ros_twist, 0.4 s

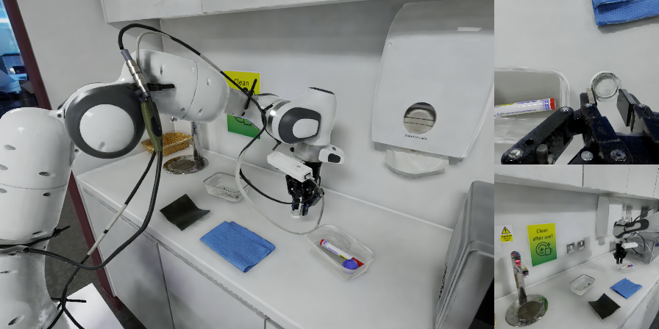R 628 -176 108, -10 5 -99, 22 98 3, 29. Camera 46 -538 574, 65 63 -43, 69 -72 -2

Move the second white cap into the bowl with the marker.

twist: {linear: {x: -0.008, y: -0.141, z: -0.002}, angular: {x: 0.02, y: 0.00, z: 0.17}}
gripper: {position: 0.000}
